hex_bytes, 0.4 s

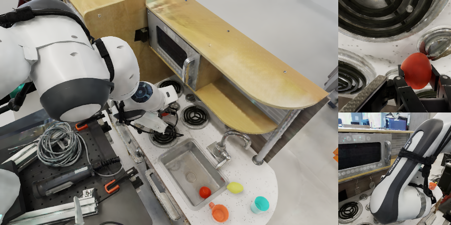R -14 821 610, 21 88 43, -90 0 43, 38. Camera 912, 0 81 59, 100 0 0

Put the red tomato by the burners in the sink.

83F79370D8017F5806FFF
